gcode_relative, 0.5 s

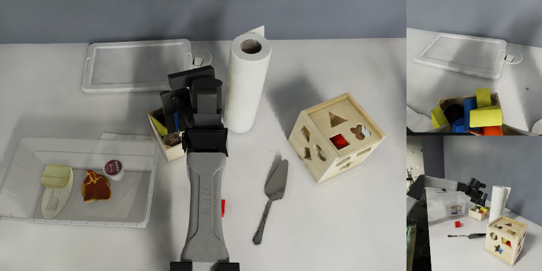R 602 31 110, 82 32 -48, 33 -94 -7, 74. Camera 142 -8 780, 51 0 -86, -2 -100 -1

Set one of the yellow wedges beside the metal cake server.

G91 G1 X0.8 Y0.1 Z-0.3
